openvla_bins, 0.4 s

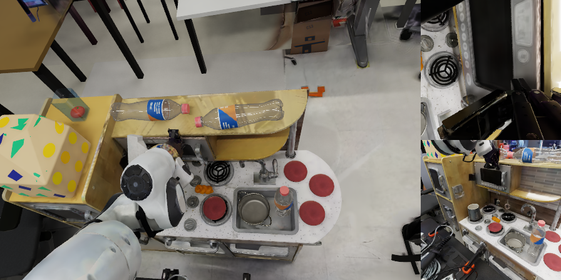R -93 16 889, 15 -20 97, 2 -98 -21, 0. Camera 1141, -19 -49 -85

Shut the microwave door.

128 128 128 128 128 128 0
